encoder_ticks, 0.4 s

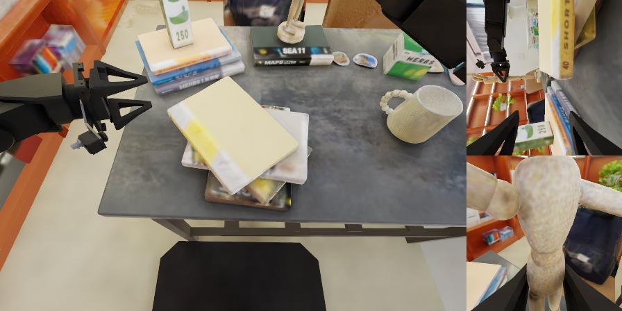R joints -65 33 60 -78 -66 -5 14, 781 -122 226, 84 54 -8, 54 -84 0, 36. L joints 37 -70 -61 110 -29 4 27, 495 196 103, 40 -89 -21, -8 19 -98, 56. Torso joints 140. Base. Camera 216 26 387, 47 0 -88, 1 -100 0
1308,2427,2736,1159,1301,1994,2213,36,2470,1254,1351,3297,1719,2092,2351,56,140,0,0,2048

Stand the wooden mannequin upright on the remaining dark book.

1311,2427,2738,1159,1301,1994,2211,0,2470,1254,1351,3297,1719,2092,2351,55,140,0,0,2048
